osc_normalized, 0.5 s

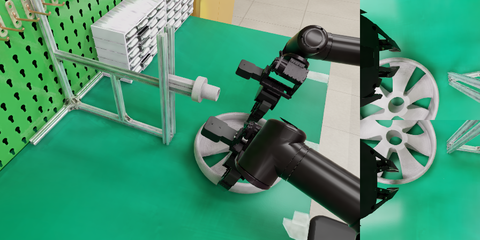R 569 -146 49, 29 3 -96, 2 -100 -2, 47. L 575 126 46, 30 2 -95, -6 -100 -4, 47. Camera 512 571 751, 28 -62 -73, -91 -41 0

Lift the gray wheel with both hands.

[0.017, -0.013, -0.055, -0.006, 0.001, 0.003, 0.97, 0.017, -0.006, -0.051, 0.000, -0.008, -0.003, 0.97]
